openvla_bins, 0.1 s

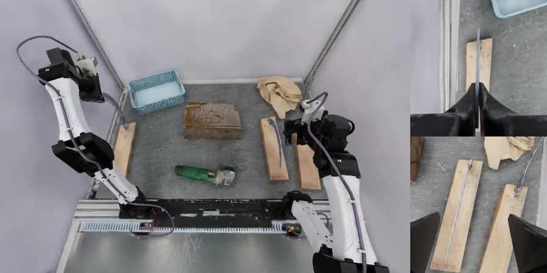R 349 -30 703, -4 -53 85, 96 -25 -11, 86. L -430 -156 770, -2 -8 100, 100 -7 1, 2. Camera 855, -3 -49 -87

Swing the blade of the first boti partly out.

128 128 128 128 128 128 255 128 128 129 128 128 128 124
